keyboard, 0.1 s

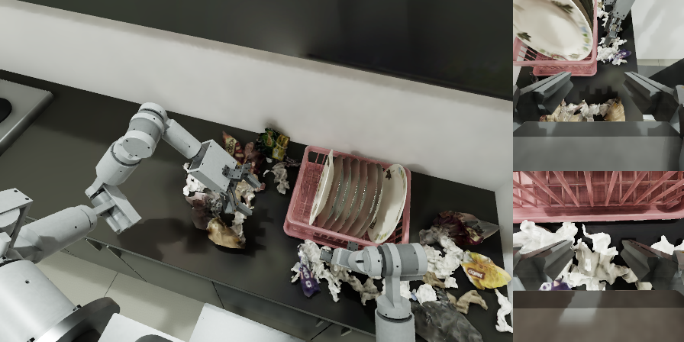R 258 936 299, 9 95 30, 95 1 -31, 67. L -9 749 410, 60 79 -14, -28 4 -96, 72. Camera 981, 0 83 56, 100 0 0

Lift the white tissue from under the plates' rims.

R> d1 f7 w2 L> z2
